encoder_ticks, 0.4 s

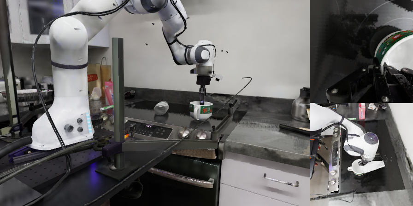R joints -31 45 13 -89 -13 131 -119, 651 -248 69, -3 0 -100, -96 -26 3, 6. Camera -444 -625 295, 83 52 -19, 53 -85 0
1694,2560,2193,1038,1903,3542,690,6

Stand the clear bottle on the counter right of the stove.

1695,2552,2191,1030,1901,3542,692,46
